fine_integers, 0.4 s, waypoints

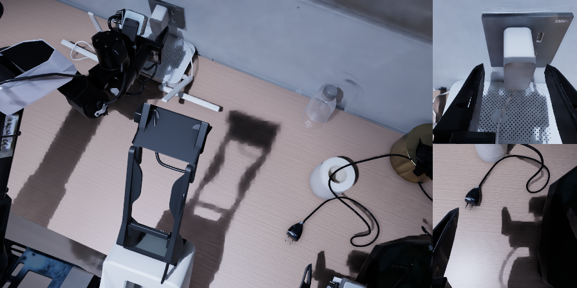R 131 -335 184, 80 -2 -60, -1 -100 3, 101. L 534 189 165, 95 -2 -30, -4 -100 -4, 55. Camera 72 -117 1007, 28 9 -96, 32 -95 0
13052,-33501,18440,27833,48,13933,10100,53370,18858,16514,-25281,775,-18507,5502

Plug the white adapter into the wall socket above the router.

13052,-33501,18440,27833,48,13933,10100,51098,18953,18380,-25661,785,-18129,7022
